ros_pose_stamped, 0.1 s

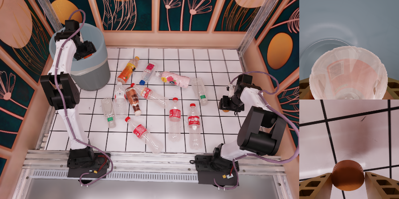R 273 -386 56, 18 -3 -98, -15 -99 1, 39. L 529 364 177, 50 3 -87, 40 -90 20, 57. Camera -154 1 903, 48 2 -87, 3 -100 -1
right_pose: {position: {x: 0.2726, y: -0.3856, z: 0.0562}, orientation: {x: 0.993, y: -0.075, z: 0.093, w: 0.010}}
right_gripper: {position: 0.0389}
left_pose: {position: {x: 0.5287, y: 0.3639, z: 0.1766}, orientation: {x: 0.940, y: 0.224, z: 0.253, w: 0.046}}
left_gripper: {position: 0.0567}

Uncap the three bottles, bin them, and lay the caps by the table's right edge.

right_pose: {position: {x: 0.2580, y: -0.3927, z: 0.0378}, orientation: {x: 0.992, y: -0.126, z: 0.026, w: 0.011}}
right_gripper: {position: 0.0355}
left_pose: {position: {x: 0.5446, y: 0.3854, z: 0.1577}, orientation: {x: 0.932, y: 0.228, z: 0.280, w: 0.003}}
left_gripper: {position: 0.0540}
